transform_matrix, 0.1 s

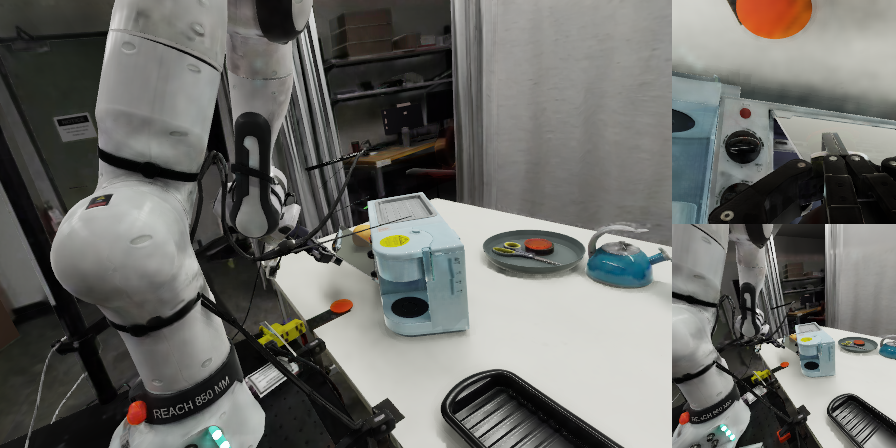R 372 302 117, 71 -15 -69, 21 98 0, 0. Camera 51 -439 492, 39 86 -32, 87 -46 -18
matrix: -0.677 0.206 0.707 0.372 0.140 0.979 -0.151 0.302 -0.723 -0.003 -0.691 0.117; gripper: 0.000

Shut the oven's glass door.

matrix: -0.663 0.180 0.727 0.386 0.119 0.984 -0.136 0.298 -0.740 -0.003 -0.673 0.135
